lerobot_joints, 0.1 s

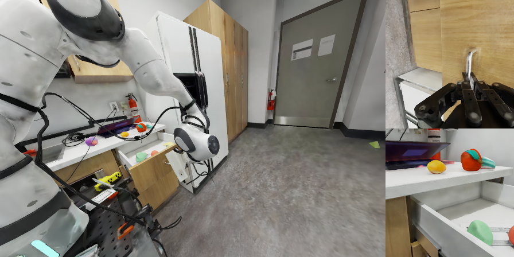R joints -1 40 -15 -124 70 107 -76, 451 68 90, -5 85 -52, -4 52 86, 9. Camera 193 -447 452, 62 72 -31, 72 -68 -15
{"j1.pos": -0.9, "j2.pos": 39.6, "j3.pos": -14.7, "j4.pos": -123.9, "j5.pos": 69.6, "j6.pos": 107.0, "j7.pos": -75.7, "grip.pos": 10}

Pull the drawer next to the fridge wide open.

{"j1.pos": -2.5, "j2.pos": 41.2, "j3.pos": -15.2, "j4.pos": -122.1, "j5.pos": 68.4, "j6.pos": 104.7, "j7.pos": -75.8, "grip.pos": 50}
